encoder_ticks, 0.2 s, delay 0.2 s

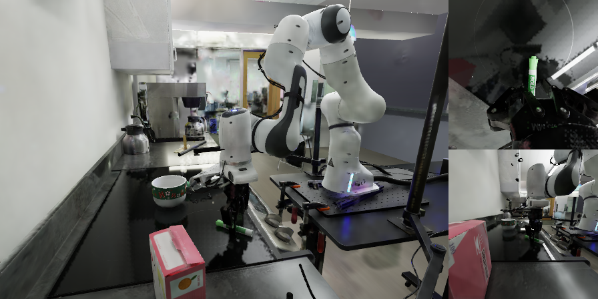R joints 8 26 12 -128 -10 153 -111, 499 193 10, -2 0 -100, -66 -75 1, 46. Camera 669 810 418, -20 -95 -25, -98 21 0
2141,2345,2185,589,1938,3784,783,46

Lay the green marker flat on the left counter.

2153,2352,2174,595,1925,3802,797,3
